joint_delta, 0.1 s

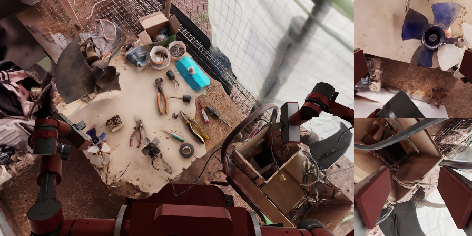R joints 33 56 -34 -99 107 74 -33, 427 -404 130, 12 -8 -99, 99 -3 13, 47. L joints -136 -66 115 -146 -76 146 -44, 364 438 145, 21 1 -98, -62 -77 -14, 92. Camera 43 43 1106, 40 0 -92, 4 -100 2

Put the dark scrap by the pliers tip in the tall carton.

R547639525491494545622499 L503499502497503500496500
